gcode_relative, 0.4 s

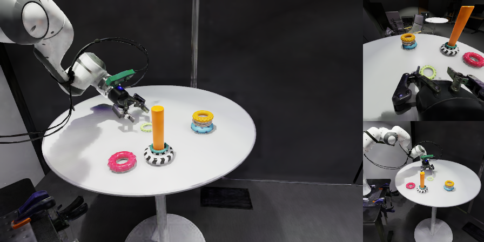R 621 207 60, 24 -83 -50, -96 -27 -2, 84. Camera 184 -486 482, 61 63 -48, 72 -69 0

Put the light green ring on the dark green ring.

G91 G1 X-0.1 Y-0.7 Z-1.1 A0.0 B0.0 C0.0 S83.8
